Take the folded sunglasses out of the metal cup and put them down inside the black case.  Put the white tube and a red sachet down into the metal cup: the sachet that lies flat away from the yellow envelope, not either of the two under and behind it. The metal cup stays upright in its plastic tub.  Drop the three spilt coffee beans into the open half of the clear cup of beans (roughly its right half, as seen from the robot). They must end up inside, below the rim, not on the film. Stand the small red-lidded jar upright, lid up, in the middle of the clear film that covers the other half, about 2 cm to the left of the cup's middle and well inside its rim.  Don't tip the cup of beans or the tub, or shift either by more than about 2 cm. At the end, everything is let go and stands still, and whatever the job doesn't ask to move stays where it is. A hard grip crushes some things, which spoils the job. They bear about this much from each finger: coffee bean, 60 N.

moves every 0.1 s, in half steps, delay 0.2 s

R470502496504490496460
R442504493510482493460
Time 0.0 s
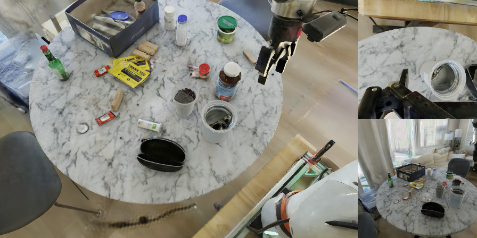C563 R561638349498592461428472437088e591541265

R436506493512480493460
R428522494517474487460
R430536494521470483461
R452532497517478487470
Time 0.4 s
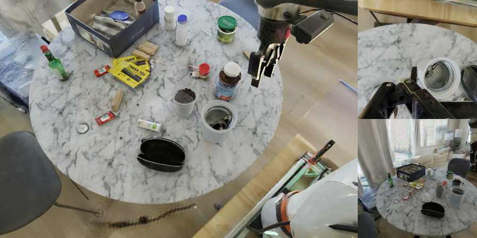C563 R554638348502593463433474431061e590541265

R452540497517476485480
R452544499519472483489
R446554501519466479500
R438562499519462477500
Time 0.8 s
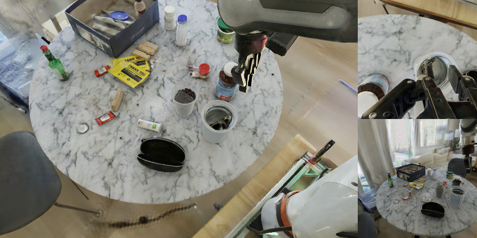C563 R545643347513595471442483420027e588541266

R438568499517462475500
R442570501517464475500
R450576501515466475500
R456578504513470479500
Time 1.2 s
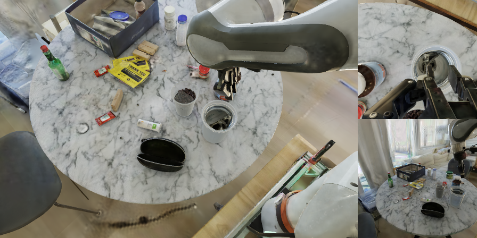C563 R536651345528594482458495409027e583541269

R470560506509480484500
R486556507509486488500
R495550510506492492500
R501546510506494494500
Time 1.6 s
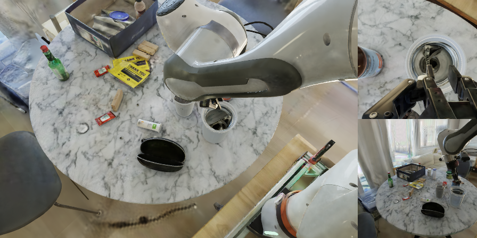C563 R529661344539591491472502404027e575541274

R502538506506496496500
R504532504506498498500
R504526504508500498500
R506522504508500500500
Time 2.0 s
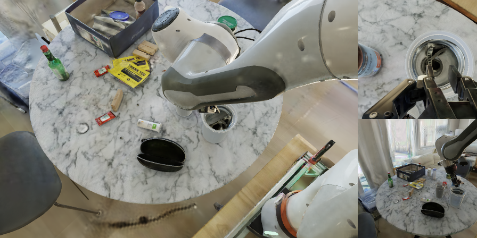C563 R529668345542590492476503403027e572542277

R508522504506500500500
R508522504506500500500
R510522505506500500500
R510520507506502500500
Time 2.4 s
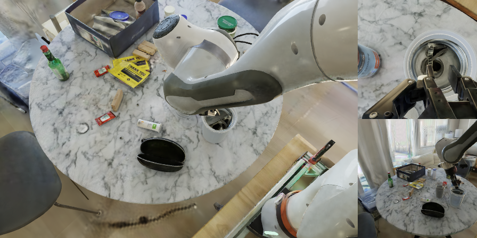C563 R530671344543590493477504403027e570542278

R510514509506502500500
R507508510506502500500
R505506510506502500500
R505504510506502502500
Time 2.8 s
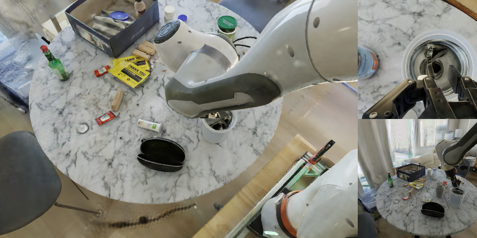C563 R531673344543590493477504403027e570542279

R505504510506502502500
R505504510506502502500
R508502508
R506500504
R504498502
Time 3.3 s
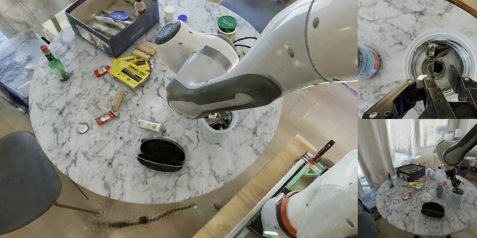C563 R531674344543590494477505403027e570542279

hold
hold
R500496498
R500496498
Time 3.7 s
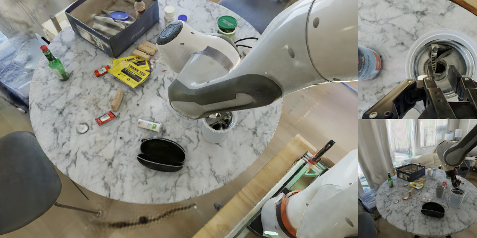C563 R531674345542590495476506403027e570542279

hold
hold
hold
hold
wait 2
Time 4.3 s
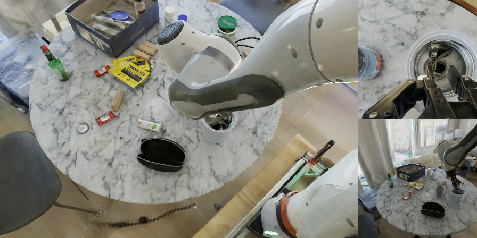C563 R531674345542591495476506403027e571542278

hold
R508512500
R518522501
R524534501
R528538501
R522532503
R516532503
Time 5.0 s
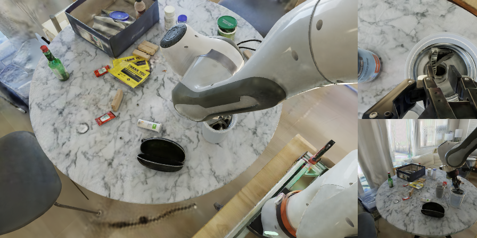C563 R534676344542591496476506403027e571542278

R510530505
R508530506
R508528506
R508528506
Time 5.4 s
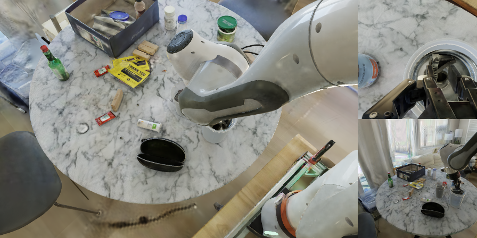C563 R536679344542591496477506403027e571542279

R508528506
R506524508
R506522508
R506520508
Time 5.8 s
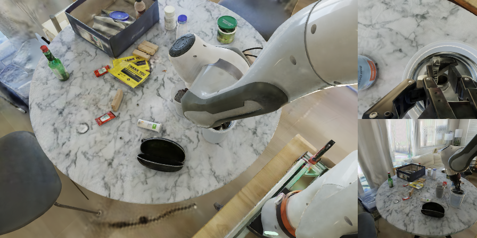C563 R537682344542591496477506403027e570542280

R504516508
R502514508
R502512508
R500512508
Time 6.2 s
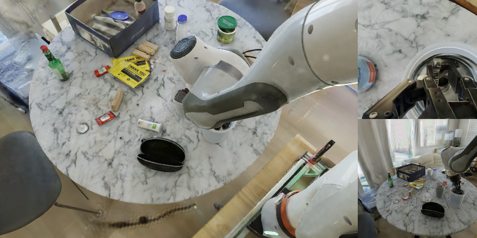C563 R538683344542591496477506403027e570542280

R502512508500502498473
R500510508500502498473
R500508508500500498476
R498504506500500498486
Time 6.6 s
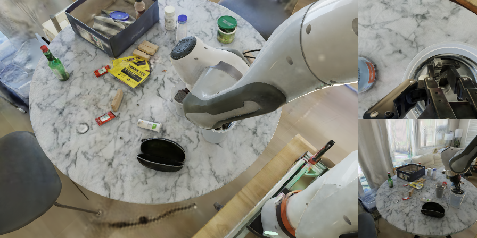C563 R538684344542591496476506403019e569543281

R496500506500500498491
R498500504500500498491
R498500502500500498491
hold
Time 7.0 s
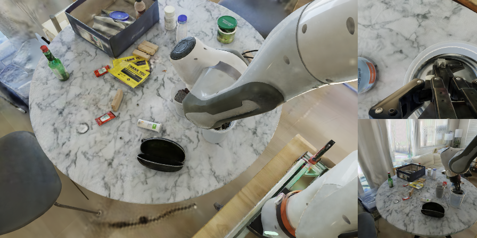C563 R538684344542591496476506403009e569543282

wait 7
R502500496
R502500496
R502500496
R502500496
R500500496
R500500496
R500500496
R500500496
R500500496
R500500496
hold
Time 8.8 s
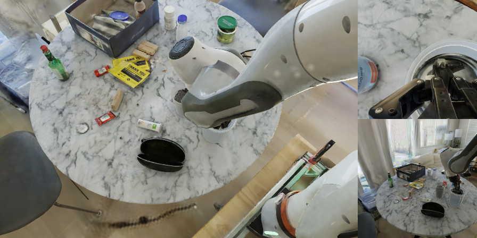C563 R538684345543590496476507403009e568543282

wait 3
R502486498
R504472498
R506454498
R506438498
R504420500
R504406500502500506491
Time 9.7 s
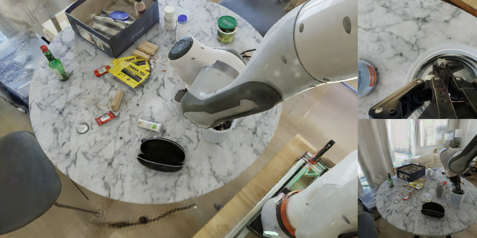C563 R539683344545589495476506403009e569543281

R506396500502498508491
R506390498500496508491
R508380494497496510491
R508374492497496510491
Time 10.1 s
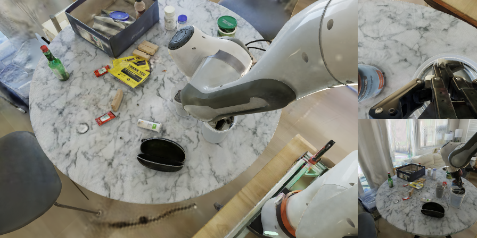C563 R541673345546589495475508404009e574542276

R489370481501496520491
R470370470502498530491
R442408455504498542491
R425444444506496546491
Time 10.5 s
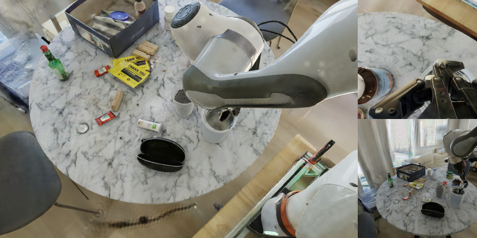C563 R542658345545589496475509404009e582541268

R435474446506496542491
R431506448508494544491
R429522450509496549491
R424532452511498553491
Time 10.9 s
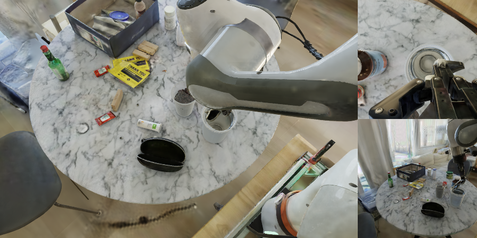C563 R533650339530595499473507404009e591542260

R424534452513500555491
R426532454513502555491
R428532454513504553491
R430532456511504551491
